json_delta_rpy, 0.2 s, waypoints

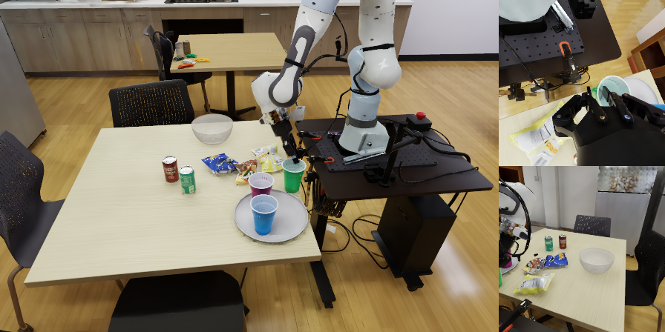R 284 113 116, -41 32 -85, 29 93 22, 33. Camera 578 1133 859, -9 -80 -60, -99 11 0

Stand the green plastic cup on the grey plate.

{"arm": {"position": {"x": 0.1, "y": 2.2, "z": -6.9}, "rotation": {"roll": -0.3, "pitch": 0.1, "yaw": 0.4}, "grip": 0.34}}
